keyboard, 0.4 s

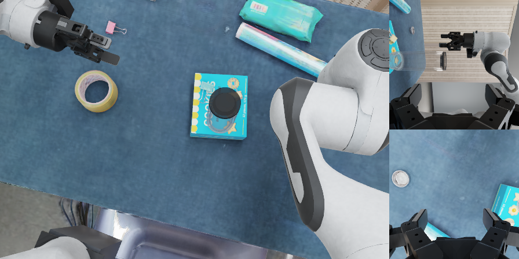R 264 870 220, 1 100 0, -98 1 -18, 75. L -170 806 319, 94 0 -35, 0 -100 0, 85. Camera 1086, 0 98 19, 100 0 0

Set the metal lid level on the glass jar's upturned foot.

R> d39 f22 q2
